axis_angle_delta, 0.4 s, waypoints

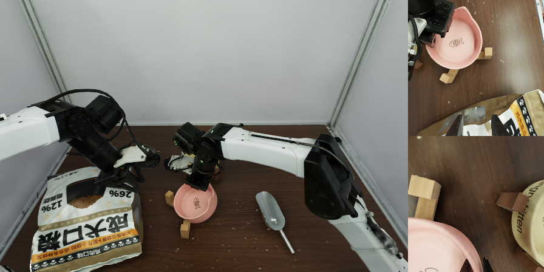R 344 33 76, 30 20 -93, 92 -32 22, 13. L 242 174 192, -1 -52 -85, -99 11 -5, 28. Camera -161 9 669, 78 0 -63, -1 -100 0

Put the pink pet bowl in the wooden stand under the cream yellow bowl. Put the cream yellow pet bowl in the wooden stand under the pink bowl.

right position: 0.3 0.4 0.7; rotation: 0.20 -0.98 0.02 2.3; gripper: 0.0
left position: -0.3 0.1 0.0; rotation: 0.24 0.63 -0.74 0.6; gripper: 2.8
